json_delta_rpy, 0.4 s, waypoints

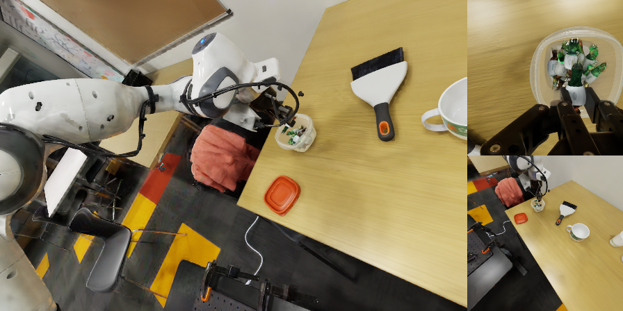R 653 -89 114, 3 2 -100, 46 89 3, 21. Camera 239 -514 631, 37 72 -59, 26 -69 -67

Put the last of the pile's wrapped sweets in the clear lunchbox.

{"arm": {"position": {"x": 4.4, "y": 16.6, "z": -26.0}, "rotation": {"roll": -1.5, "pitch": 1.8, "yaw": 0.3}, "grip": 0.00}}
